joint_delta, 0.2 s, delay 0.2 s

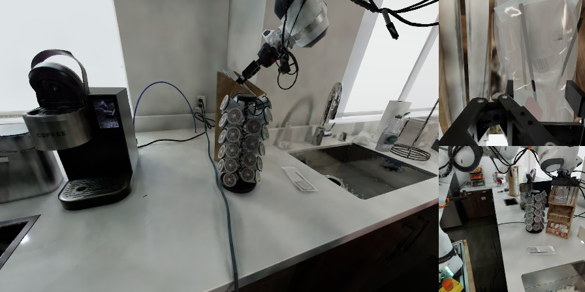R joints -4 31 -5 -76 47 130 -70, 830 -9 368, 52 45 -72, -62 78 4, 60. Camera 266 485 412, 74 -53 -41, -57 -82 4

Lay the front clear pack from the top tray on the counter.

R502502498522490486518490
